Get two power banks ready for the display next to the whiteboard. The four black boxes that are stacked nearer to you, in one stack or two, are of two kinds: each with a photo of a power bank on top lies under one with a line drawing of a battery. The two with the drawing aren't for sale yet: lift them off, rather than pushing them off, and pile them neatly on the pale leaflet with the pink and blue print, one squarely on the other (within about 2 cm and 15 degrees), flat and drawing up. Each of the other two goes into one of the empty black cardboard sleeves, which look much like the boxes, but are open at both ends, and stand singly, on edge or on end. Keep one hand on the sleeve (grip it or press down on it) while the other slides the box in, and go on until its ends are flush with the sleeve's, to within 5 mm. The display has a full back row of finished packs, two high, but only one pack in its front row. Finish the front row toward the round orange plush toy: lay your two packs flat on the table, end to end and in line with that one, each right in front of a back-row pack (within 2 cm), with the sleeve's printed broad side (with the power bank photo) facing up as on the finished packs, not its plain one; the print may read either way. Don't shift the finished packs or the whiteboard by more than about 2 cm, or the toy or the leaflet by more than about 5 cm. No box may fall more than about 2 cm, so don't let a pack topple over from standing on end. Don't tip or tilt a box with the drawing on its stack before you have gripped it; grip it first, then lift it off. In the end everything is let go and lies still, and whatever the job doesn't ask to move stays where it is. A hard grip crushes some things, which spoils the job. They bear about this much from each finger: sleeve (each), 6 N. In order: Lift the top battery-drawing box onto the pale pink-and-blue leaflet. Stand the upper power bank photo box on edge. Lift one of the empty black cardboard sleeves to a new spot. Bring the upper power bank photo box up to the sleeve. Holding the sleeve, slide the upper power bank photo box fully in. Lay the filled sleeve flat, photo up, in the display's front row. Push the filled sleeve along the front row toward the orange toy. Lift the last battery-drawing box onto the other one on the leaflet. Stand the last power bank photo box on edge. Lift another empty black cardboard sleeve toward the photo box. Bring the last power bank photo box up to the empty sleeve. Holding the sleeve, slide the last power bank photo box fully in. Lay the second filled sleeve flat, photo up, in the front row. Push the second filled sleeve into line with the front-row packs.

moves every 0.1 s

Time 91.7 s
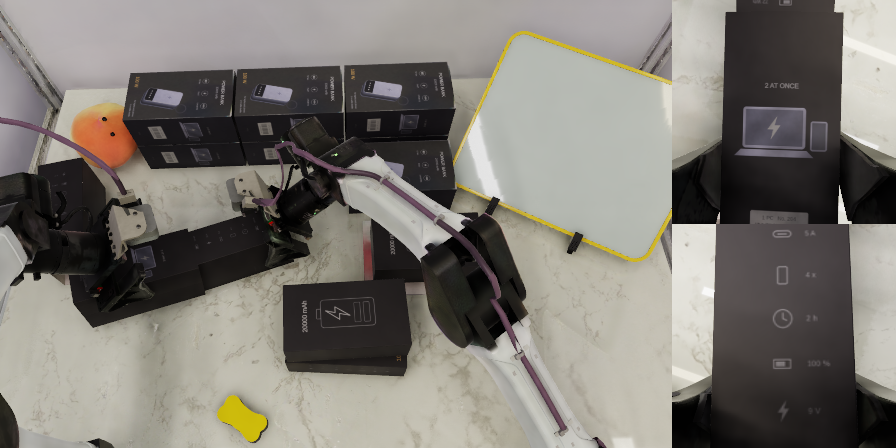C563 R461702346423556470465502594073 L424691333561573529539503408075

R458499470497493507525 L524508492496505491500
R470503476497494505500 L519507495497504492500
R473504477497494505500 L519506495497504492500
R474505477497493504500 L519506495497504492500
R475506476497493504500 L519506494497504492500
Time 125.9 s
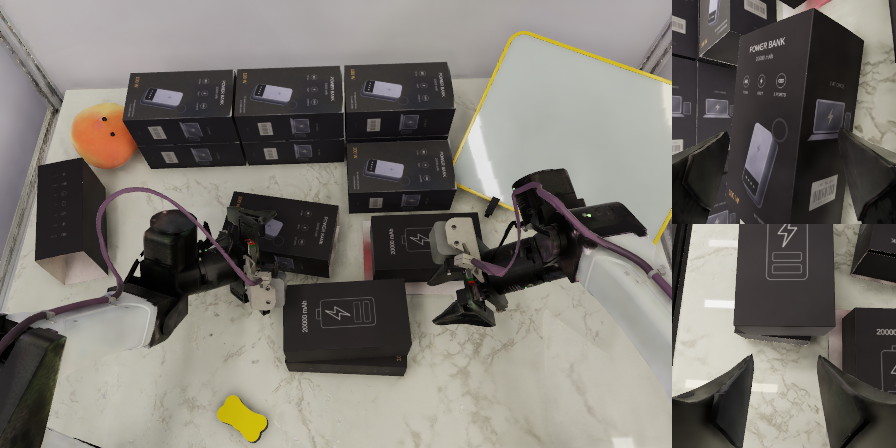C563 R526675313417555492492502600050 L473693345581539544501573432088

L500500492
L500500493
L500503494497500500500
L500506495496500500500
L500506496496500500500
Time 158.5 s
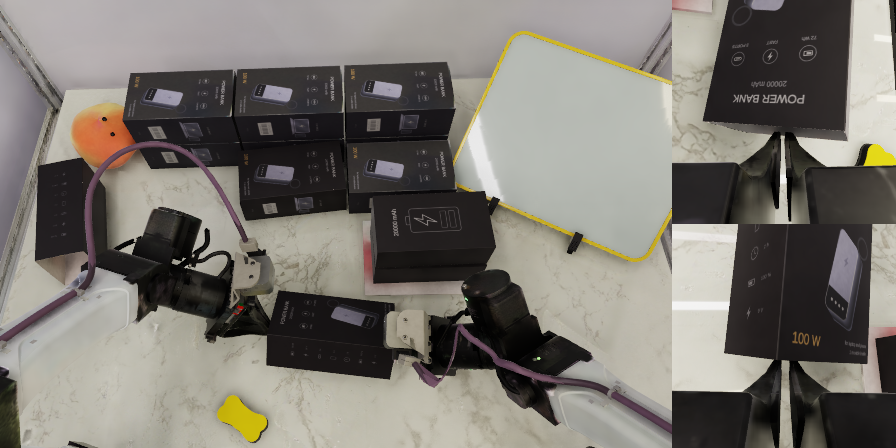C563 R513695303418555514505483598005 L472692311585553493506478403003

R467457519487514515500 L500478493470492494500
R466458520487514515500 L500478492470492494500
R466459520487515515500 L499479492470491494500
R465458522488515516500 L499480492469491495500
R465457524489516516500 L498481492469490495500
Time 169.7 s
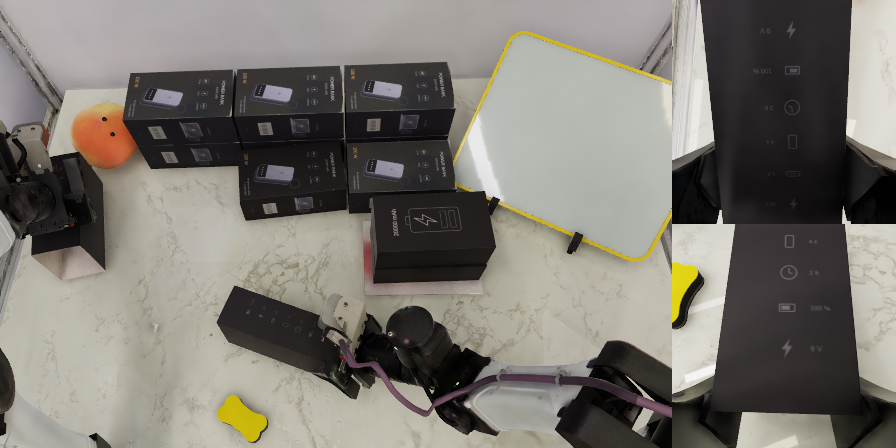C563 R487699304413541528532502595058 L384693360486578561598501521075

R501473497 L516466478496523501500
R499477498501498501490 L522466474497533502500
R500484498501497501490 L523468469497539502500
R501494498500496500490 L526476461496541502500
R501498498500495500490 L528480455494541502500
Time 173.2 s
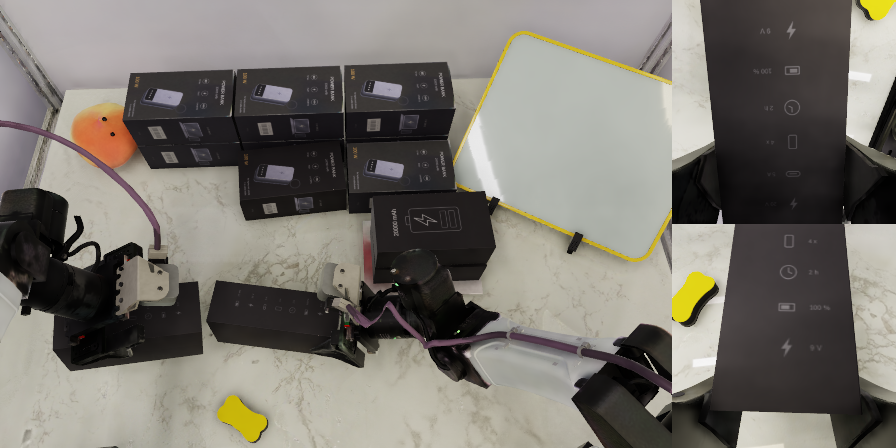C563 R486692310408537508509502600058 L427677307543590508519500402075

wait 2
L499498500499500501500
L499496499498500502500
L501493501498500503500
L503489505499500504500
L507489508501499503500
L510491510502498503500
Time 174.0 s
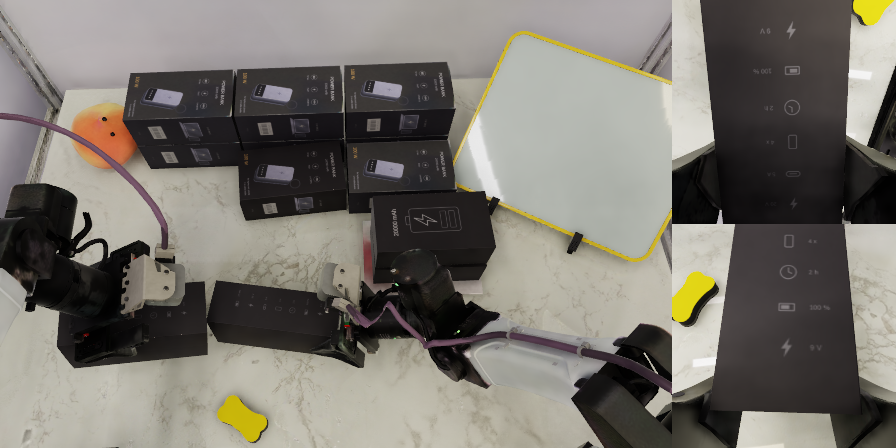C563 R486692310408537508509502600058 L430675307544590506515500401075

L507497511501498503500
L504499515502498503500
L499506519503497503500
L497511521504497503500
L497516519504498502500
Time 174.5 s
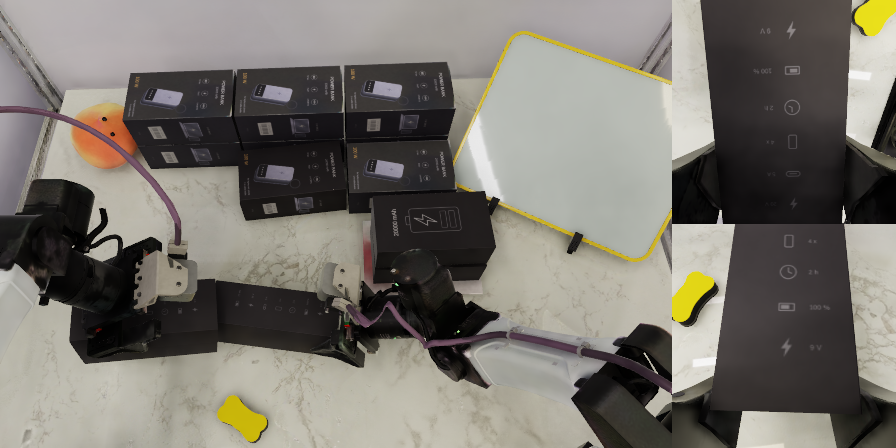C563 R486692310408537508509502600058 L433676309544590506515500401075

L498520515503499502500
L498519513502499501500
R499498500 L500517512503499499500
R498497500 L502514510503500497500
R498496501 L503513509503500495500
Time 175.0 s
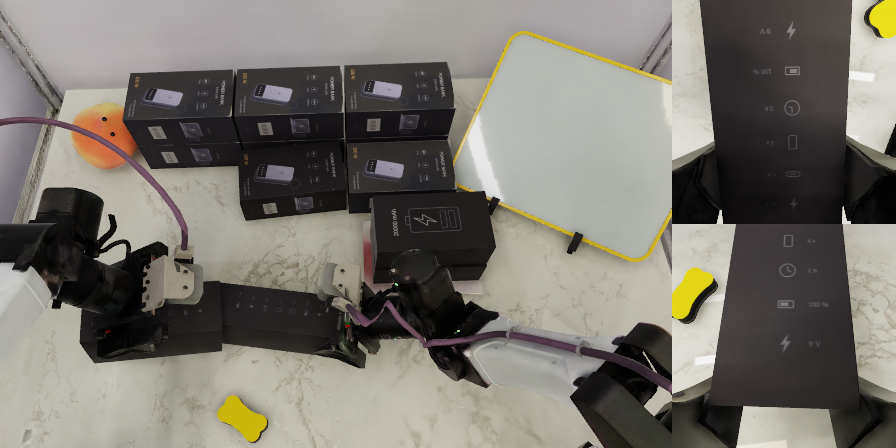C563 R486693310408539508510503599058 L433682310544589507515500401075

R498496501 L503508509503501495500
R498496501 L505506508503501489500
R498495500 L507505508504501484500
R498495501 L505506506503499484500
R498495501 L505505505502499486500
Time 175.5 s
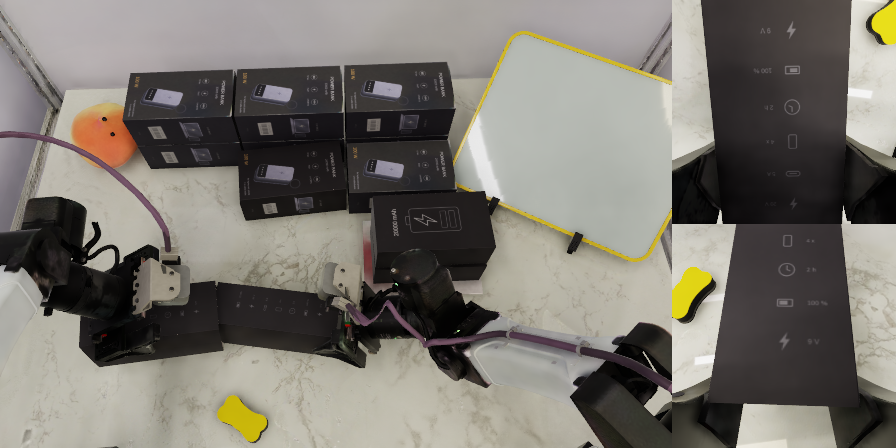C563 R486693310408539508510503599058 L432685310552585509517500401075

R498496501 L506503506502500490500
R498496500 L507501506502501492500
R498496500 L507501505501501494500
R498496500 L507501505501500494500
R498496500 L507501505501500495500
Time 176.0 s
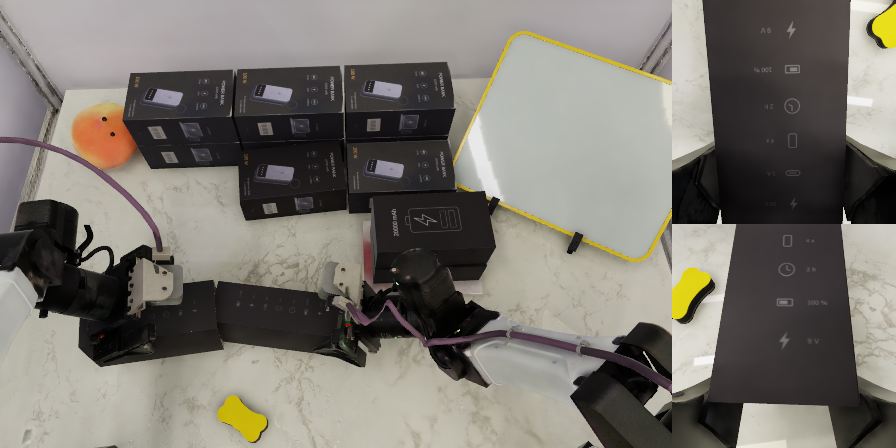C563 R486693310408539509511503599058 L432685311556583510517500401075

R498496500 L507501504501500495500
R498497500 L506501504501500496500
R499497500 L504501503500500497500
R499498499 L502501502
hold
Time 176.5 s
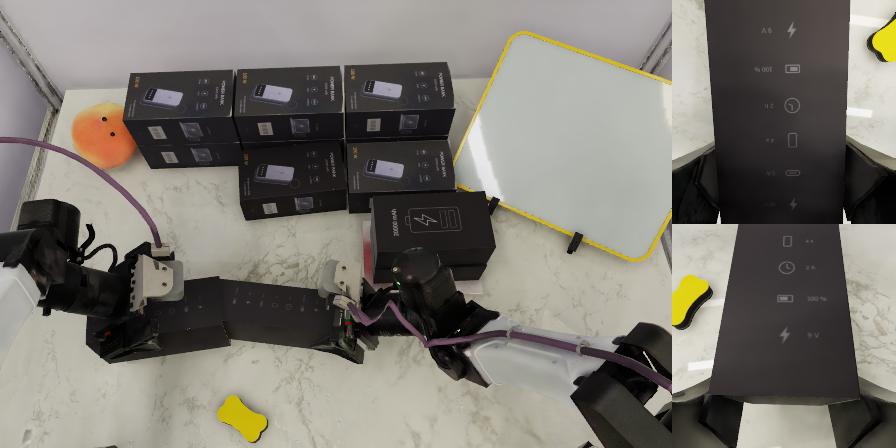C563 R485691311407536510511500599058 L434685312560579510517500401075

R502504496 L498500499
R503506496497500497490 L496500498
R503507496497500497490 L496500498
R503507496497500497490 L496500498
R503507496497500497490 L496501498
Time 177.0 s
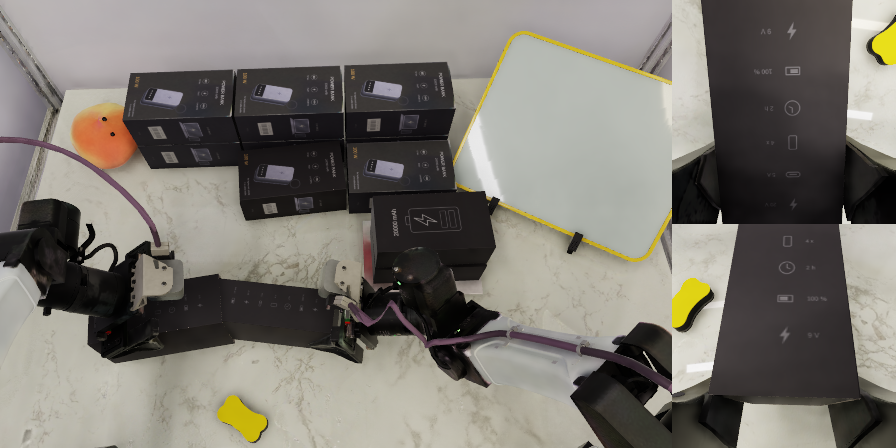C563 R485690311407535509510500600058 L434685312561579510517500401075

R503507497497500497490 L496501498
R503506498498501497490 L496500499
R503505499498501497490 L497500499
R503505500499501497490
R503504500
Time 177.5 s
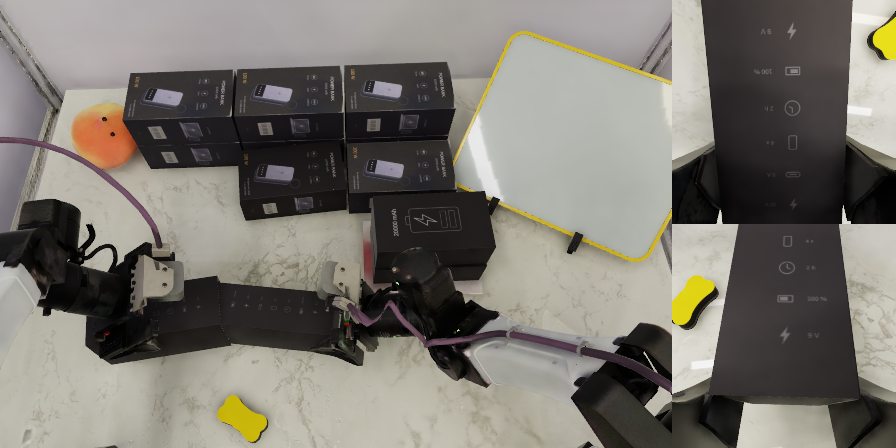C563 R485691310407536508509502600058 L433686312559580510517499401075

R503504501
R503504501
R502504501 L500498502
R502504501 L500498502
R502504501 L500498502
R502504501 L500498502
R500502502501501502490 L502500503502505498500
R497501502501500505490 L504501505503510497500
R496504501502500507490 L506505509503515495500
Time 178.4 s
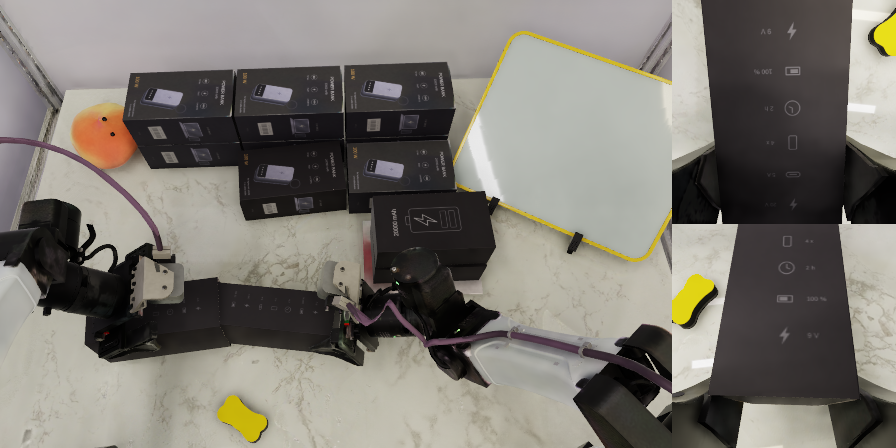C563 R485691310407536508509501600058 L433686312559580509513501401075

R495507500502499509490 L508509513502519493500
R495512499502499509490 L507514514501519494500
R495514500502499508490 L507517515502518495500
R496515500502499507490 L508518511502515496500
R496516500501499506490 L509519509502513496500
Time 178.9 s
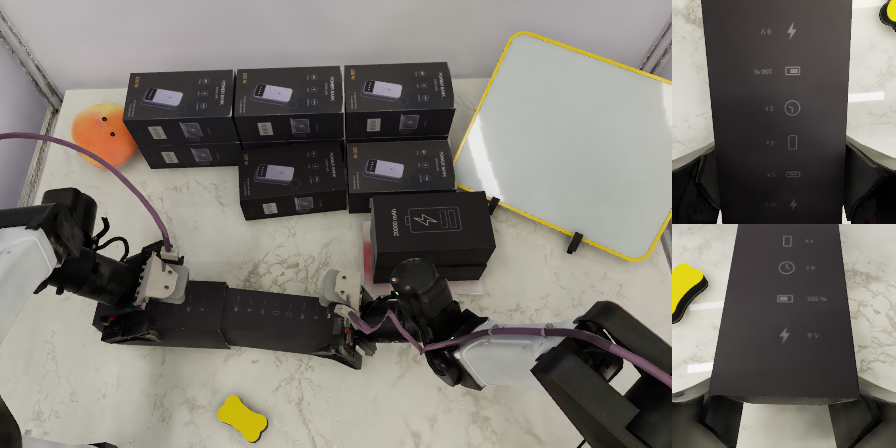C563 R485697311406534509510501600058 L433692316561579497496500400075

R496513499500499505490 L508516506501509497500
R496509498500500504490 L506514503500506497500
R495505498499500504490 L505511500500503498500
R494506497498500503490 L506511498499502497500
R489507497497500502490 L506510497499502497500
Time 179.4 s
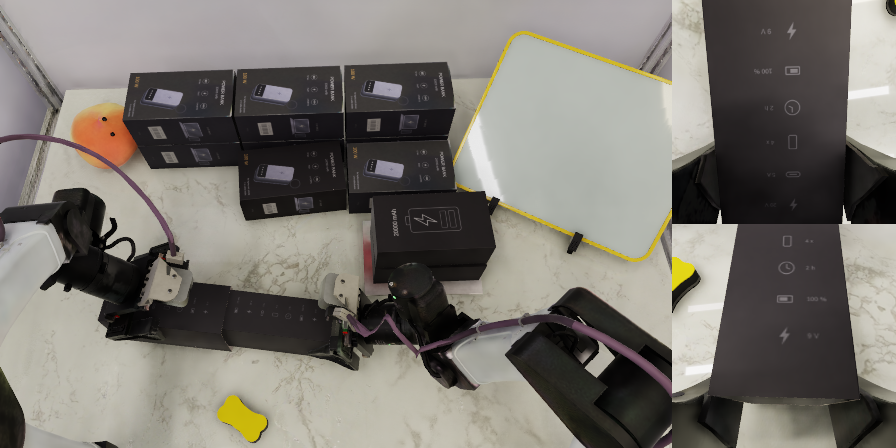C563 R484701311406533509510500600058 L434695317561579494489501401075

R484507498497501501490 L506509494498502497500
R474506499497501501490 L507509494497502497500
R466506501497501500490 L507508494497501497500
R461507502496501500490 L507508494497501497500
R460507503496501500490 L507508494497501497500
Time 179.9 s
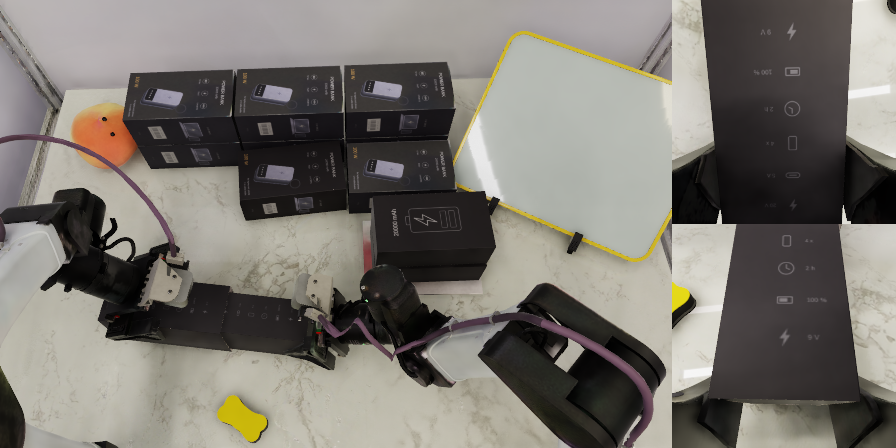C563 R474702312406533509510500600059 L434695317561579495489502401075

R461507503496501500490 L507507494497501497500
R462507503496501500490 L507506494497501496500
R470506501497500500490 L507504493497501496500
R477506499497500501490 L507501493497501496500
R484504497 L507500494497501497500
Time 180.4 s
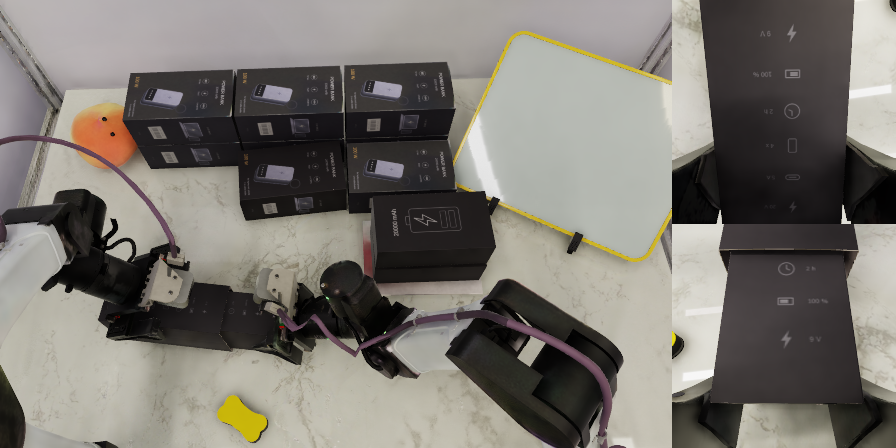C563 R463702314406534509510500600058 L434696318561579495489502401075

R488503497498499502490 L506499495497501497500
R491503497498499502530 L506499495497501497500
R492503497498499502530 L506499495497501497500
R493503497498499502525 L506499495497501497500
R495505498497499502500 L506499495497501497500
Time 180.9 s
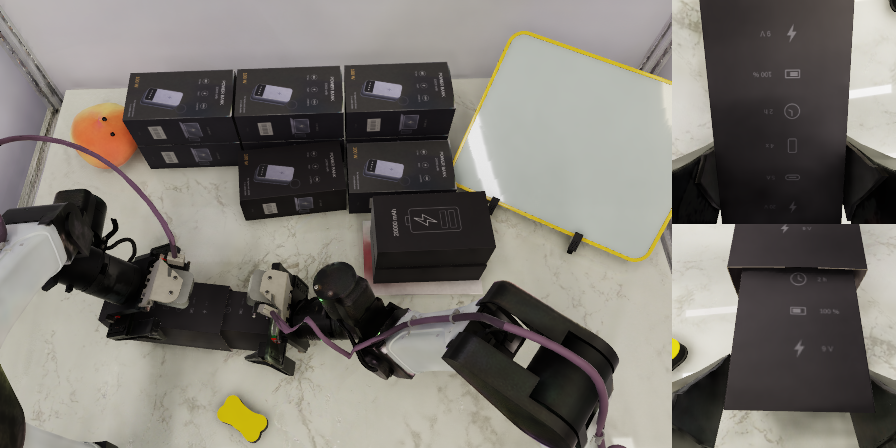C563 R461701313406533509509499600086 L434696318561579495489502401075

R497506499497500502500 L506499495497501497500
R497506499497500502500 L506499495497501497500
R497505499 L506499495497501497500
R499499499499499502500 L506499495497501497500
R502494498501498503500 L506499495497501497500
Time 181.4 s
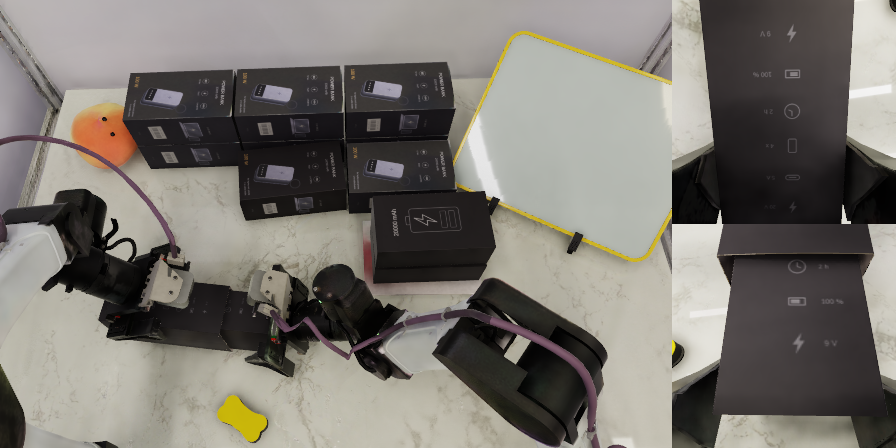C563 R460703313406533508509502600086 L434696318561579495489502401075

R512492497502497503500 L506499495497501497500
R521493496502497502500 L506499495497501497500
R522495494 L506499495497501497500
R526494496 L506499495497501497500
R523488497503499502500 L506499495497501497500
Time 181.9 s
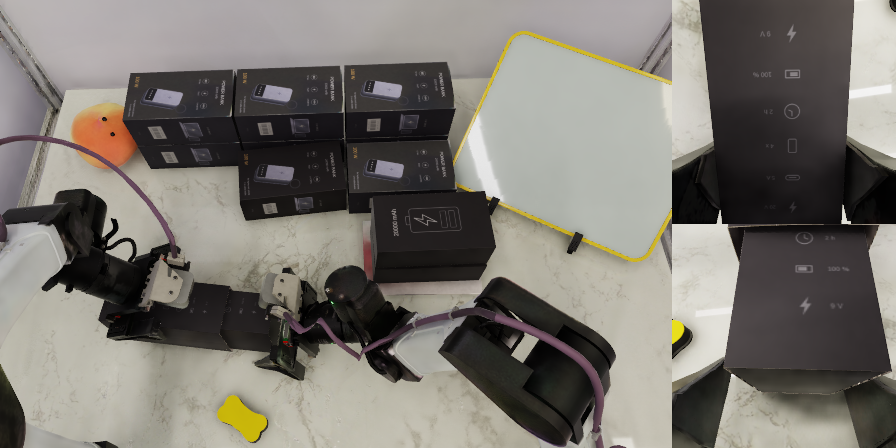C563 R465704311406533506508504600086 L434696318561579495489502401075

R523488497503499502500 L506499495497501497500
R522490497503499502500 L506499495497501497500
R519490498503500502500 L506499495497501497500
R518491498503500501500 L506499495497501497500
R517490499503501501500 L506499495497500497500
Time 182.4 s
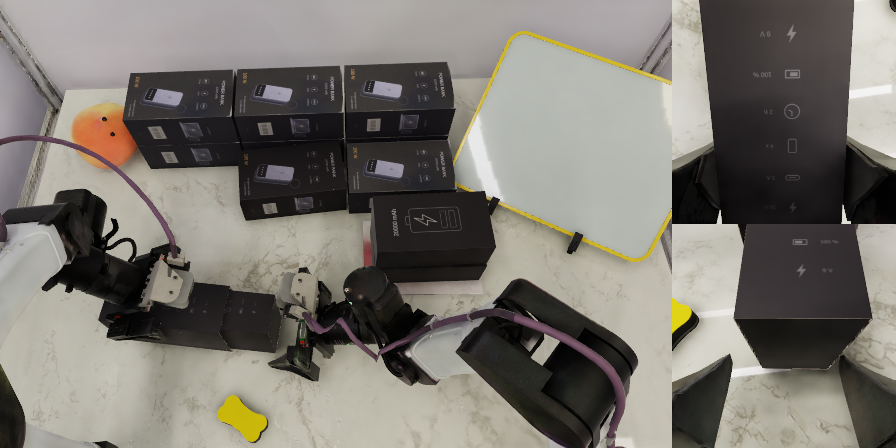C563 R470703311405532507509504600086 L434696318561579495489502401075

R516489499503501501500 L506499495497501497500
R515491499 L506499495497501497500
R515494498 L506499495497501497500
R512495498 L506499495497501497500
R511496498 L506499495497501497500
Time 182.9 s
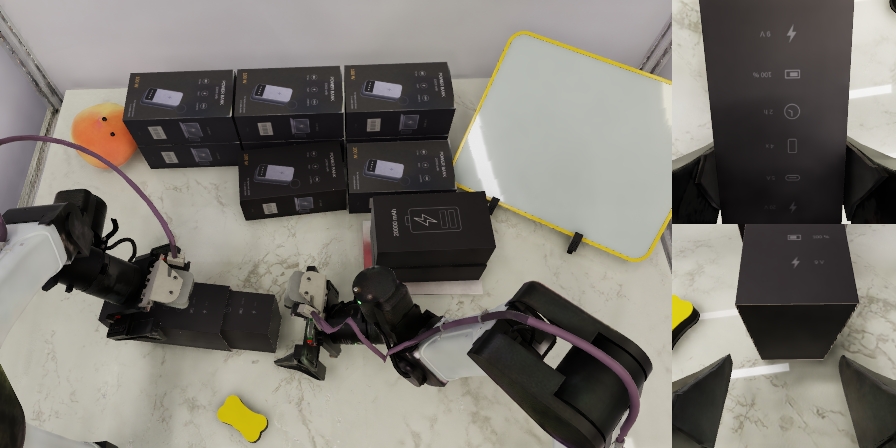C563 R472702311405531509510504599086 L434696318561579495488502401075

R509495498 L506499495497500497500
R509494498 L506499495497500497500
R509495498 L506499495497501497500
R509495498 L506499495497501497500
R507495498 L506499495497500497500
R504496499 L506499495497500497500
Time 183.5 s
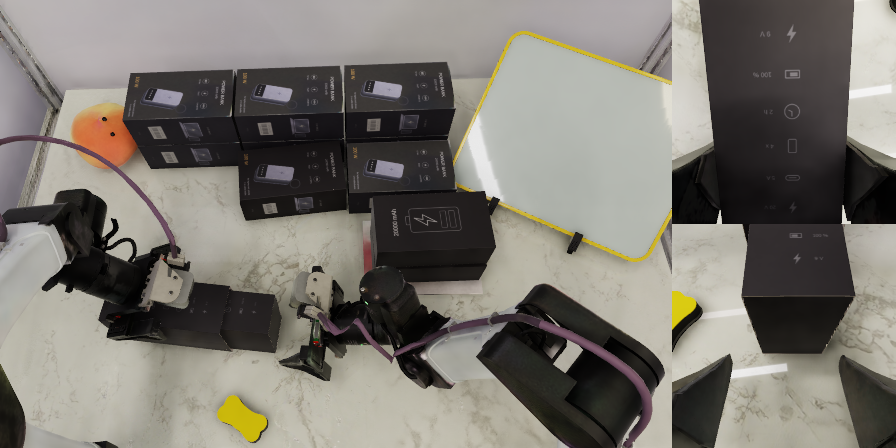C563 R474700311405531509510502599086 L434696318561579495488502401075

L506499495497501497500
L506499495497501497500
R500502500 L506499495497500497500
R500502500 L506499495497500497500
L506499495497500497500
L506499495497500497500
L505499495497500497500
L506499495497500497500
L506499495497500497500
L506499495497500497500
L505499495497500497500
L505499495497500497500
L505499495497500497500
L505499495498501497500
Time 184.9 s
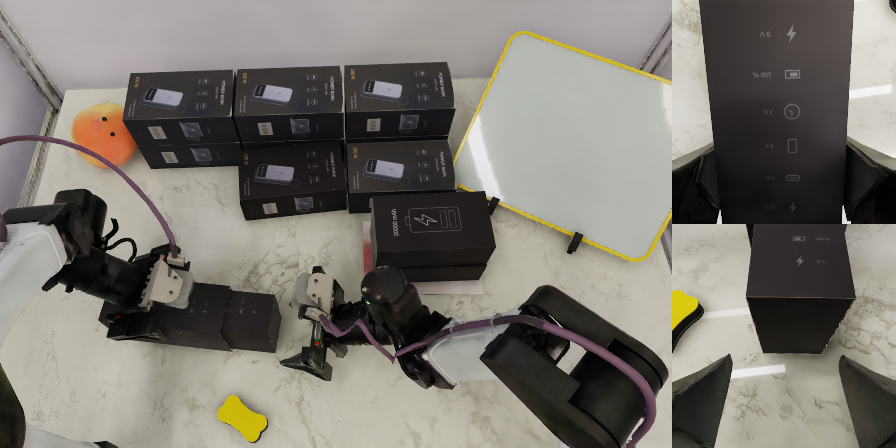C563 R474700311405530509509501600086 L434696318561579495488502401075

R500502500499501499460 L504499496498500498500
R499503501499500499460 L502500498499500499500
R498503502499500499460 L501500499
R497503504499500499480 L499500500500500500500
R495503506498501499485 L499499500
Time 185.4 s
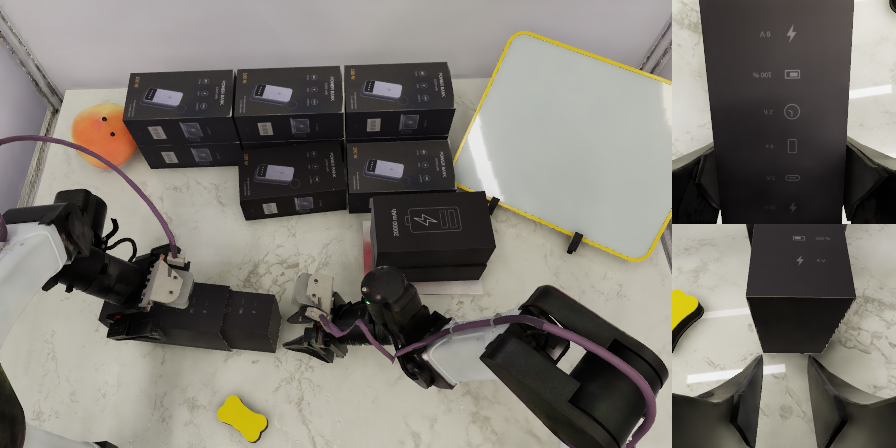C563 R474700311405531509509501600032 L434696318561579495488502401075

R493503508498501499494
R487502509
R481503510498502499500
R473503509498502498500
R468504508498503498500
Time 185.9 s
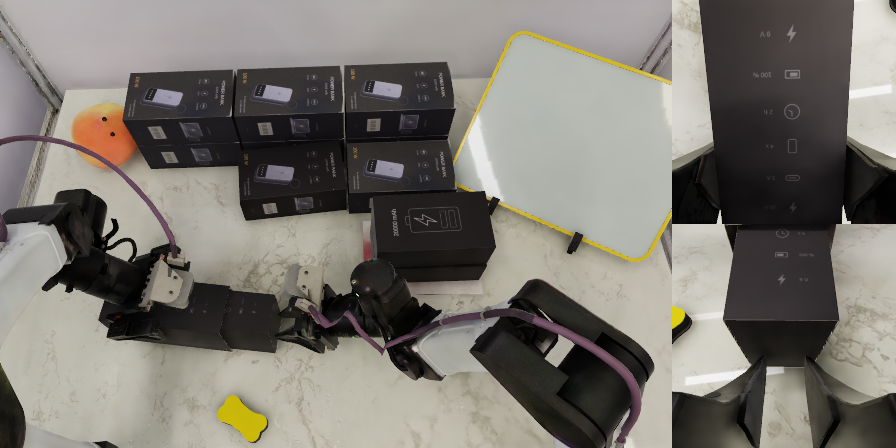C563 R471700314405530509510501599029 L434696318561579495488502401075

R465504504498502498500
R466505502497502498500
R471505502497502498500
R477504502498501499500
R480504501
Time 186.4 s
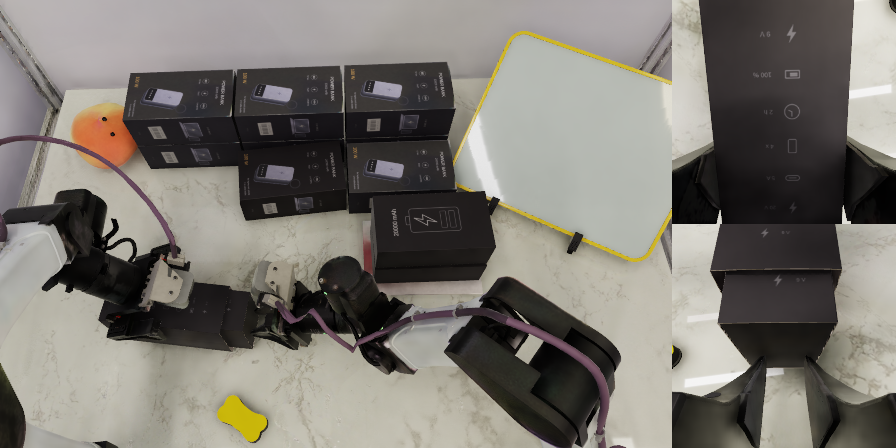C563 R461700315406532510511501599029 L434696318561579494488502401075

R482503500
R481503500
R481502499
R482502499
R483501498499500500500
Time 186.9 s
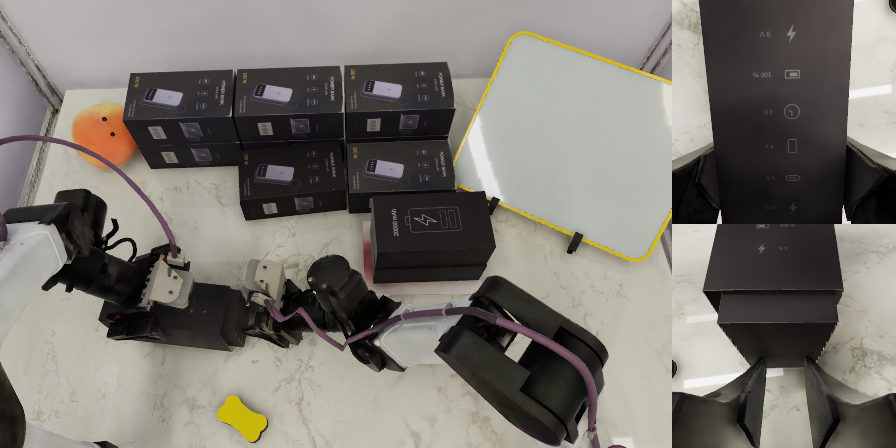C563 R458700316406532510511501599029 L434696318561579494488502401075

R483500498500499501500
R485500498
R487500498
R488500498
R488499497
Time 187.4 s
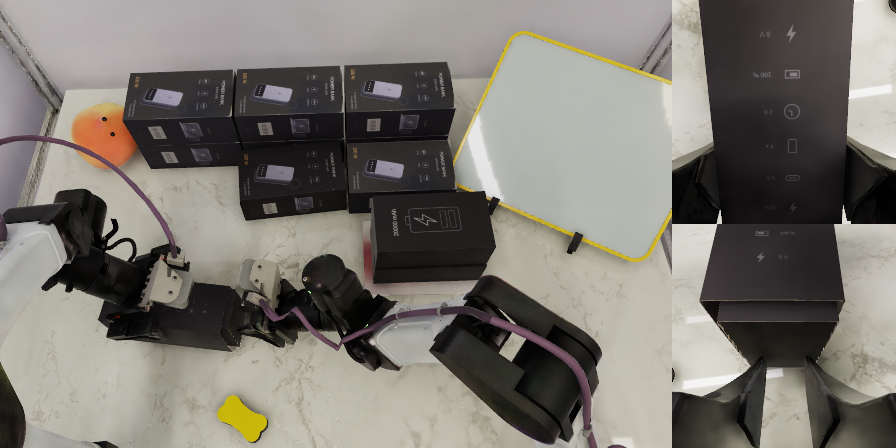C563 R456700316406531510510500599029 L434696317561579494488502401075

R490499497
R494500497
R498500499
hold
hold
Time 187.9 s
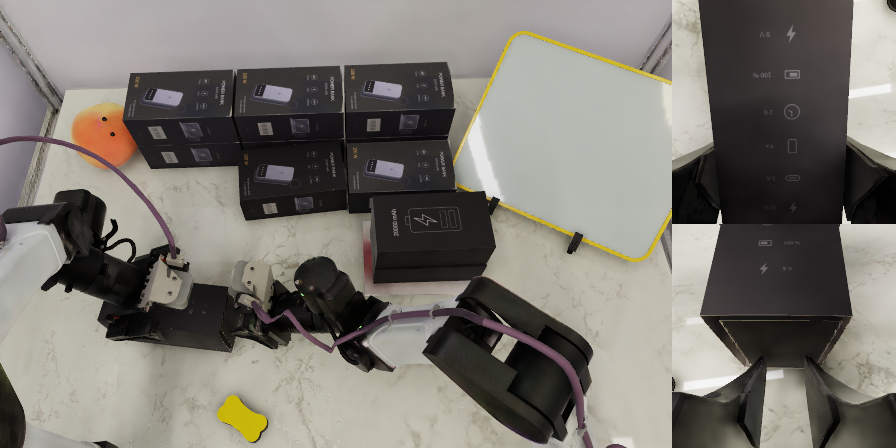C563 R454700316405531510510501599029 L434696317561579494488502401075

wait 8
R499500500
hold
R498499500
R499498499
R500498499
R506499498500499500500 L501497499
R511499496499499499500 L501495497499500500500
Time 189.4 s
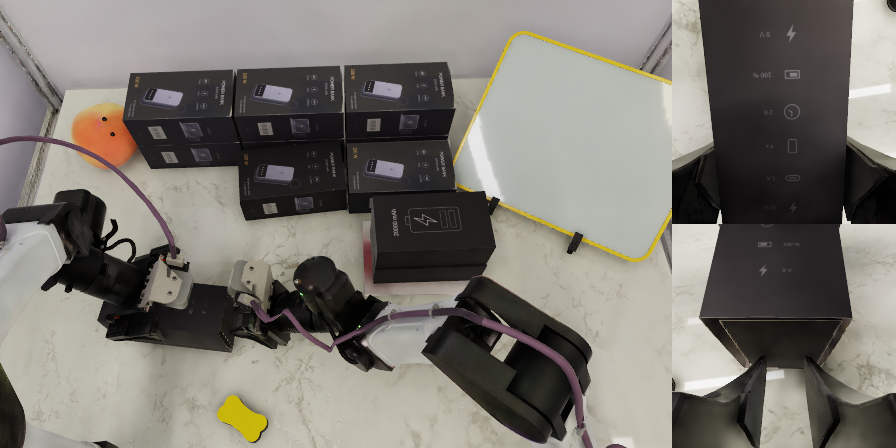C563 R454700316405531509510501599029 L434696317561579494488502401075

R524494495498500497540 L501488497
R536490495497502495540 L501482498500501499500
R542476493496505492540 L497473506507501499500
R542461497496509490520 L494466514513500498500
R532450498497511489516 L488460530522498499500
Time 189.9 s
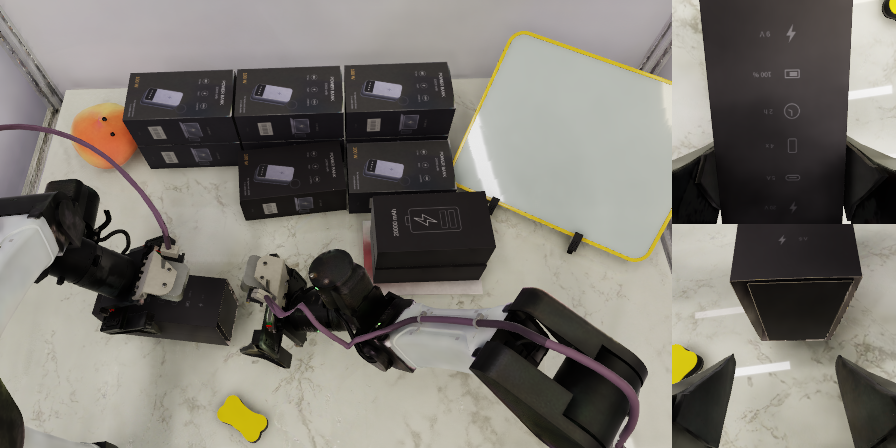C563 R461691313407535509511504599083 L433689319562579497489505401075

R527452498497514486506 L484457544529496499500
R518459500497515485500 L483461560533495499500
R510460502498515486500 L484466571535495499500
R506471501499513489500 L487473580537496500500
R506482502500511492500 L489477586537496501500
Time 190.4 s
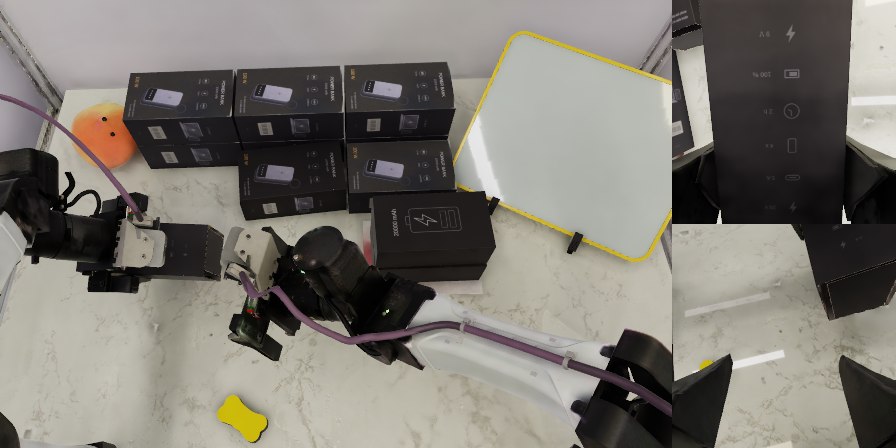C563 R461672312411542518521503598086 L429678337562574525496536407075

R508493503500508494500 L491484591538495501500
R509497504501506496500 L492489595539494501500
R508495505502504498500 L494497591539494501500
R506493505502504500500 L498506582537495501500
R506493505502504500500 L501519565529496501500
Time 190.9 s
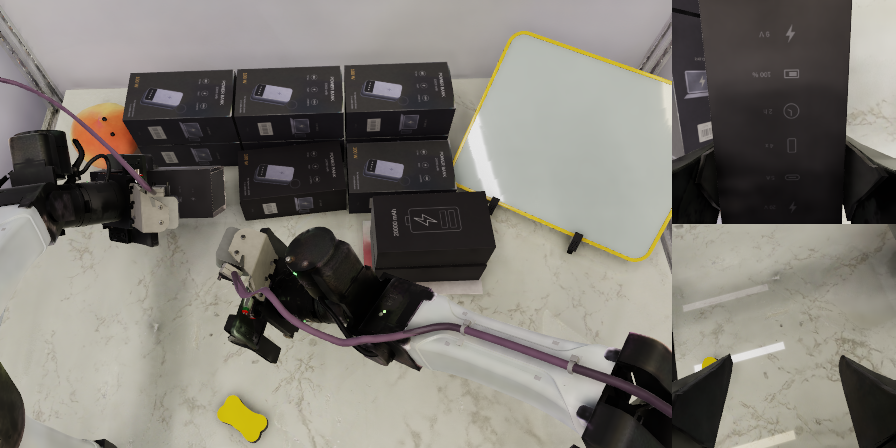C563 R462672312413546520524504597086 L428682362560561551501563422075

R506492505503504500500 L502524554523497501500
R506492505503504500500 L501519540518498501500
R505492504502503500500 L500514530515499502500
R505493503 L498507522513499503500
R503495501 L498505518511499503500
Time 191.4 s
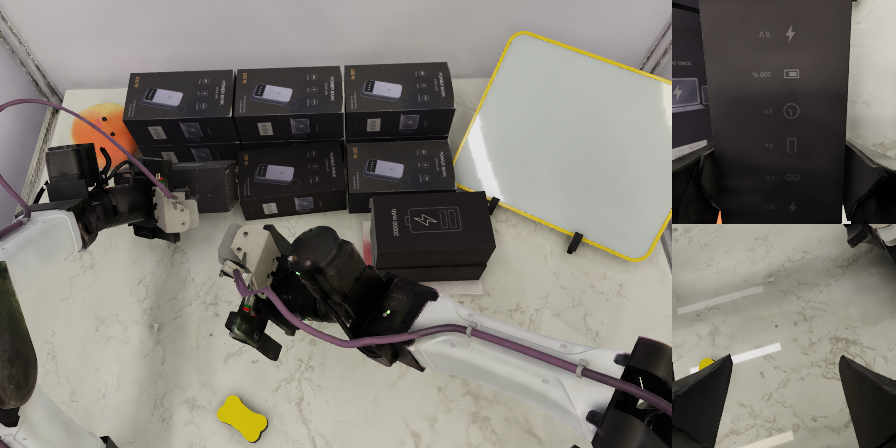C563 R463670313414546523526502596086 L430693371561557555503568427075

R502499501 L498503514510499503500
R501502501 L498503511508499502500
R501503501 L497502509507499502514
R500502500 L497502508507499503512
R500502500 L497502508507499503510
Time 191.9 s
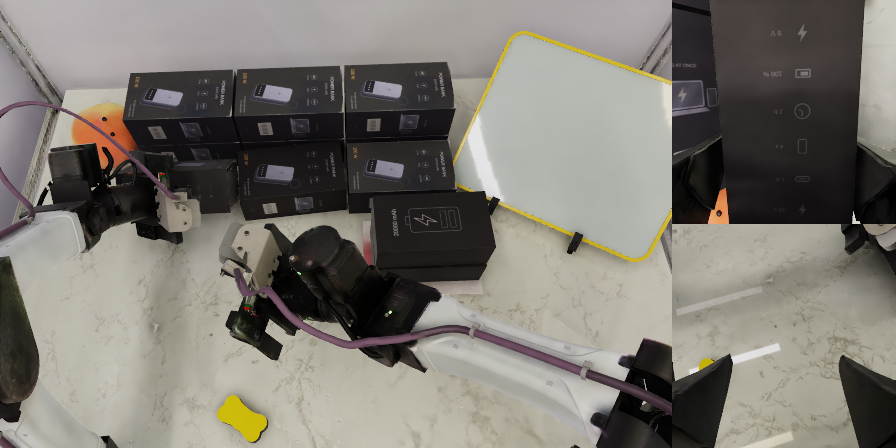C563 R463670313414546523527502596086 L430693372561555557503570429086

R500502499 L497504506505499503500
R500502500 L497504505505499503500
L497505505505499503500
L497504502504499502500
L496502500503499502500
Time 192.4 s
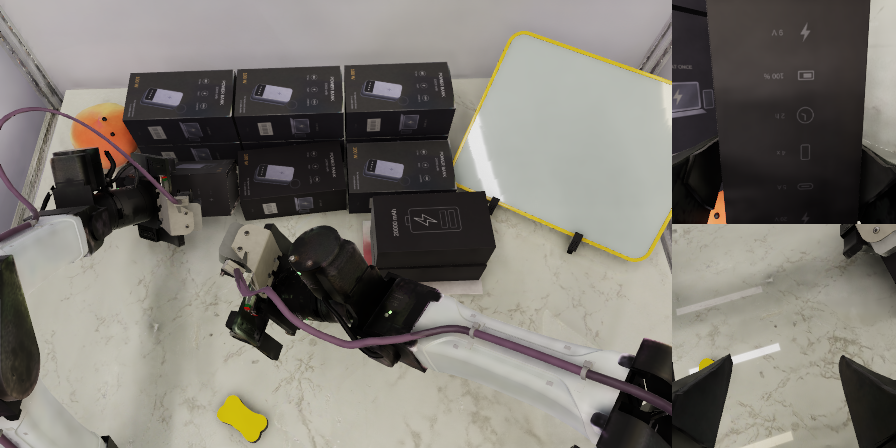C563 R463670313414546523527502596086 L431695372561554558503571430086

L496497497503499502500
L496493494503499502500
L496490491503499502500
L495485490504499502500
L495481493505499502500
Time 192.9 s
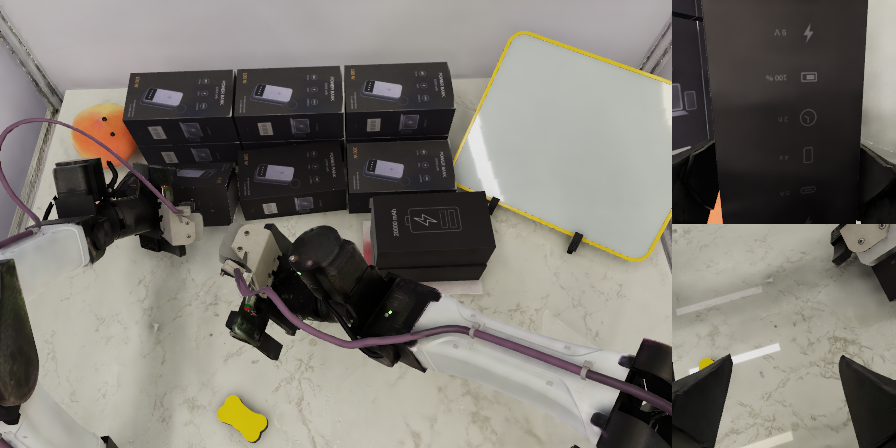C563 R463670313414546523527502596086 L431697368561555557503570429087

L495481496505499502500
L495483499505499502500
L495485500505499502500
L495486500504499502500
L495485502505499502500
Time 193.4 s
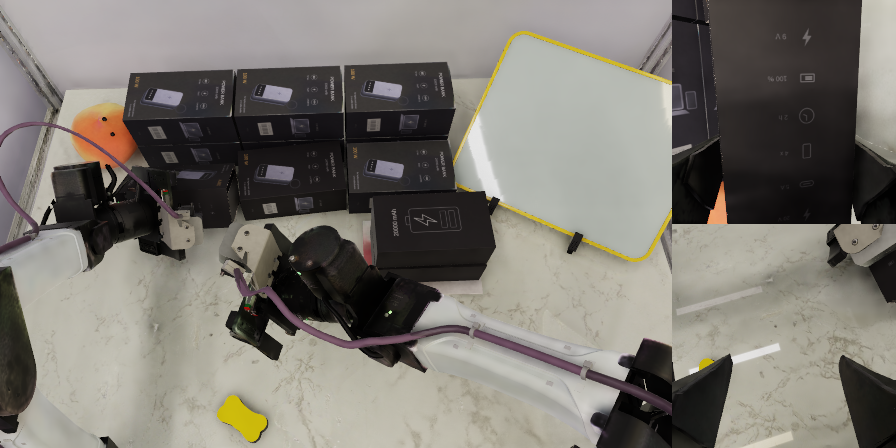C563 R463670313414546523527502596086 L431697367561555557503570429087

L495484503505499502500
L495486503504499502500
L496491502503499502500
L496498501
L496502501
